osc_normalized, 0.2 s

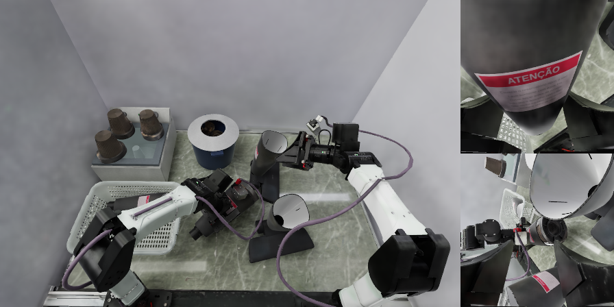R 397 -128 279, 40 83 -39, 33 -53 -78, 64. L 263 87 89, 21 -28 -94, -78 -62 1, 82. Camera -60 33 867, 63 2 -78, 6 -100 2

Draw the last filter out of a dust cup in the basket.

[0.000, 0.001, -0.003, 0.000, 0.000, 0.000, -0.48, 0.025, -0.040, 0.103, -0.163, -0.036, -0.026, 0.06]
